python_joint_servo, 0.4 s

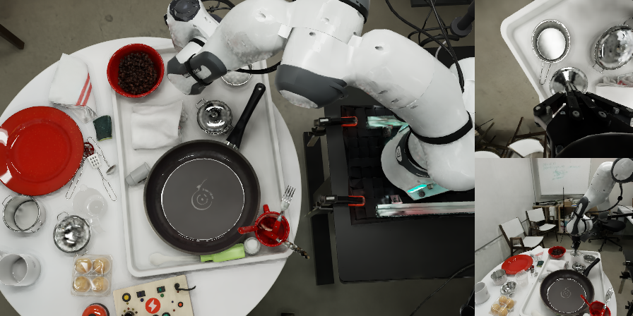R joints -21 52 -12 -105 22 155 -26, 512 -336 77, 0 0 -100, 37 93 0, 2. Camera 444 244 1497, -2 -22 -98, -100 8 0
arm.servo_j([-0.364, 0.901, -0.203, -1.836, 0.377, 2.704, -0.451])
arm.gripper.move(0.002)

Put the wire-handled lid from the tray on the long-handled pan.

arm.servo_j([-0.360, 0.861, -0.206, -1.887, 0.376, 2.716, -0.455])
arm.gripper.move(0.000)
